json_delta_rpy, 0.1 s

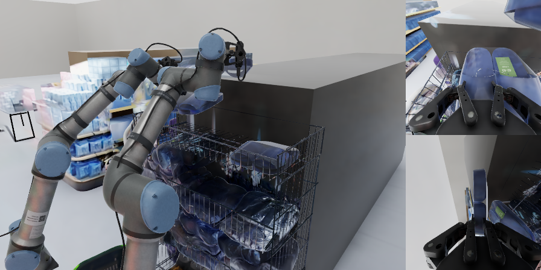R 630 -237 1566, 80 57 -20, -17 -11 -98, 19. L 652 8 1392, 79 6 -61, 11 -99 4, 58. Camera -279 -1003 1648, 69 65 -31, 68 -73 0

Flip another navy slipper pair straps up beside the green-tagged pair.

{"right": {"position": {"x": 1.3, "y": 3.3, "z": 1.4}, "rotation": {"roll": 0.2, "pitch": -0.4, "yaw": 0.1}, "grip": 0.00}, "left": {"position": {"x": 3.0, "y": -5.1, "z": -4.2}, "rotation": {"roll": 0.0, "pitch": -0.2, "yaw": -0.1}, "grip": 0.22}}
